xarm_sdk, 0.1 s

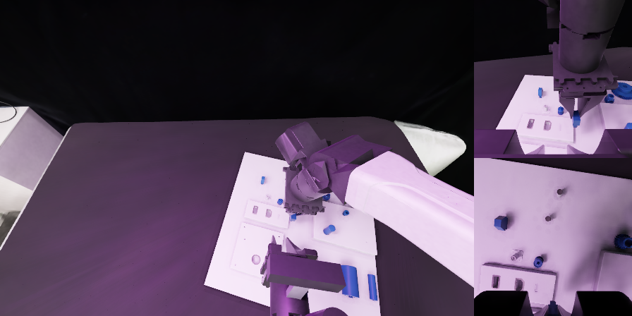R 351 -94 70, 23 -4 -97, -18 -98 0, 9. L 281 -45 97, 94 -17 -31, -19 -98 -2, 27. Camera 208 49 547, 54 -3 -84, -5 -100 0
right.set_servo_cartesian([350.7, -94.0, 69.8, -179.9, -13.6, -10.2])
right.set_gripper_position(108)
left.set_servo_cartesian([281.2, -44.9, 97.1, -176.0, -72.0, -14.6])
left.set_gripper_position(310)

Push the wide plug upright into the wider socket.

right.set_servo_cartesian([351.0, -88.8, 76.7, -179.8, -14.3, -9.8])
right.set_gripper_position(0)
left.set_servo_cartesian([285.5, -59.5, 93.9, -179.6, -74.3, -9.7])
left.set_gripper_position(309)
